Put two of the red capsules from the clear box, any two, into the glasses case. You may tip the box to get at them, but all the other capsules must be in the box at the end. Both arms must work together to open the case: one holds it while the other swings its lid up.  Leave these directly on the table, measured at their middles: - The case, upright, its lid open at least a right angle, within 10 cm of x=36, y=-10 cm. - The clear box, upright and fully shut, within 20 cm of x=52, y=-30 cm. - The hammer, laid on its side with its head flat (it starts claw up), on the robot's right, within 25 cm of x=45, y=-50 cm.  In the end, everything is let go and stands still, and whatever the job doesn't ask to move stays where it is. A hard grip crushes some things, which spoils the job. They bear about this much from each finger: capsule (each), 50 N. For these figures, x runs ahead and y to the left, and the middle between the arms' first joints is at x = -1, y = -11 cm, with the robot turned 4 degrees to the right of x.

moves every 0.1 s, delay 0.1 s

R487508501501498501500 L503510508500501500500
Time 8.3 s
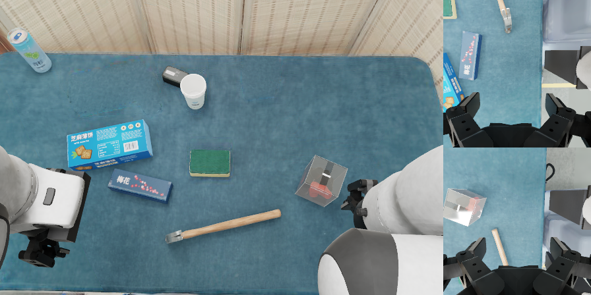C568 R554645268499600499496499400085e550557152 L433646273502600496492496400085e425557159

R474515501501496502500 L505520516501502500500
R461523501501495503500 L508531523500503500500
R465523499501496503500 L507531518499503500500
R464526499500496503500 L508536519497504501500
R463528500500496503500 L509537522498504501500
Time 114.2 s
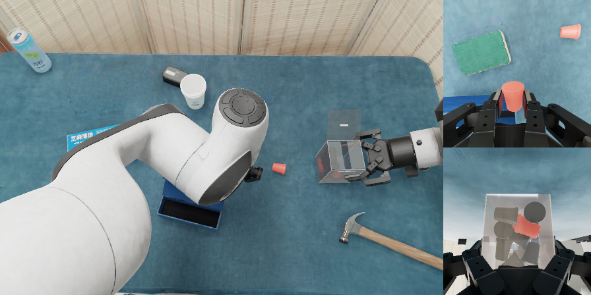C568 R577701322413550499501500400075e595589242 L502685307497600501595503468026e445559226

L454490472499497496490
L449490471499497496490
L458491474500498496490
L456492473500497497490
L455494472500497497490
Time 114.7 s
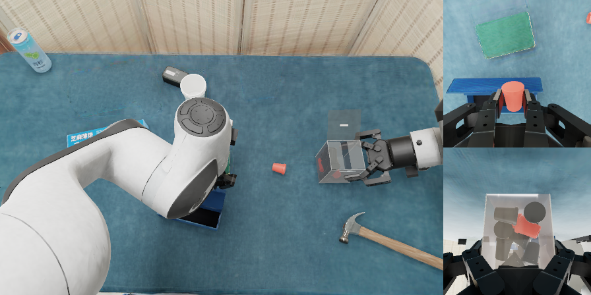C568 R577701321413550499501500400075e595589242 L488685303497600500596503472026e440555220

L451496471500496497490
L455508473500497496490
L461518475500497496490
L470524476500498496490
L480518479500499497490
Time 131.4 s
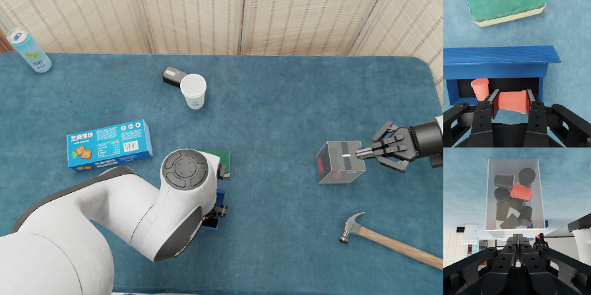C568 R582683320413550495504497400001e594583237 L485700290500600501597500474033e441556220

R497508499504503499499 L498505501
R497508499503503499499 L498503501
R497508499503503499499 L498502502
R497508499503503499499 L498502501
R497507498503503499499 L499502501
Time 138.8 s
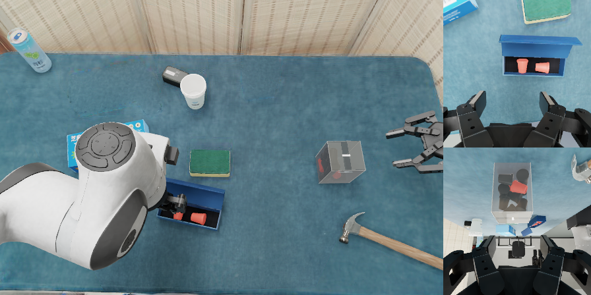C568 R595672319413550499501500400060e596581233 L465673288500600500598500480070e428550192

L501498502
hold
hold
hold
hold
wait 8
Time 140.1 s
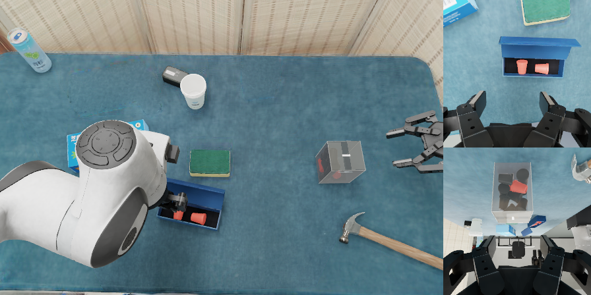C568 R595672319413550499501500400060e596581233 L465673288500600501598500480070e429550193

hold
hold
hold
hold
hold
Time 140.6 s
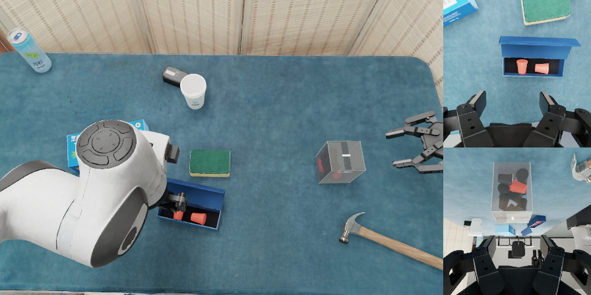C568 R595672319413550499502500400060e595581233 L465673288500600500598500480070e429550193

done
